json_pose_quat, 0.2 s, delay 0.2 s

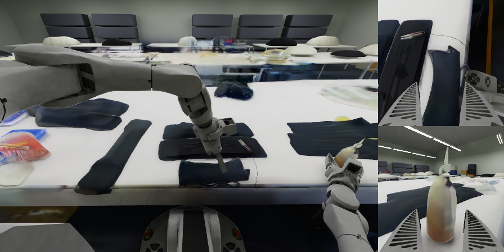R 285 -722 39, 70 -71 -12, -71 -70 0, 105. L 243 -112 98, 21 -34 -91, -97 -18 -16, 104. Base. Camera -234 25 576, 84 -1 -54, -1 -100 0
{"right": {"position": [0.285, -0.722, 0.039], "rotation": [0.256, 0.692, -0.286, 0.611], "gripper": 0.105}, "left": {"position": [0.243, -0.112, 0.098], "rotation": [0.063, 0.743, -0.636, 0.196], "gripper": 0.104}, "base": [0.000, 0.000, 0.000]}

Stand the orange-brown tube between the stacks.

{"right": {"position": [0.285, -0.722, 0.041], "gripper": 0.106}, "left": {"position": [0.242, -0.113, 0.098], "gripper": 0.106}}
